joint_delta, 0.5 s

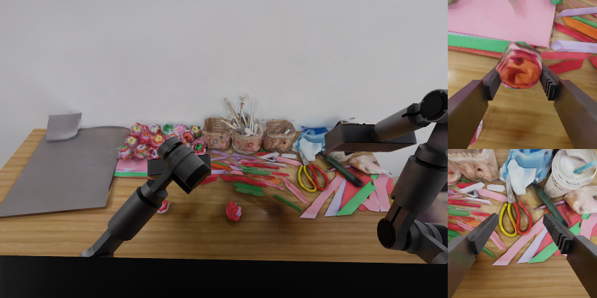R joints 142 -84 -86 -104 5 131 -3, 544 -333 167, 43 0 -90, 0 -100 0, 57. L joints -105 -115 140 -95 25 111 -50, 524 124 47, 37 6 -93, 14 -99 -1, 37. Torso joints 543. Base. Head 0 50. Camera 143 0 653, 64 0 -77, 2 -100 1

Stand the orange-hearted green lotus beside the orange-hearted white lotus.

R500500500500500500500499 L486491500491500523506498 B500500500 E500499
